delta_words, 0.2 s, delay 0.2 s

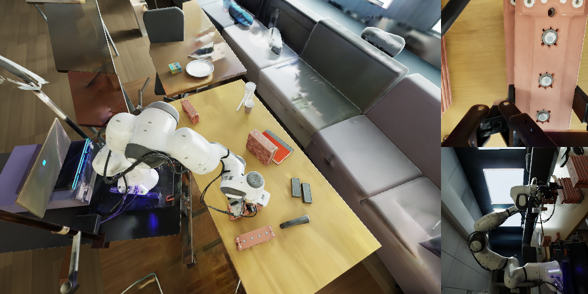R 144 1052 307, 1 100 2, -32 -1 95, 61. Camera 1173, 1 84 54, 100 -1 0

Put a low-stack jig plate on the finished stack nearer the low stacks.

R right 3 up 5 near 11 tipnear 1 ccw 2 close 41
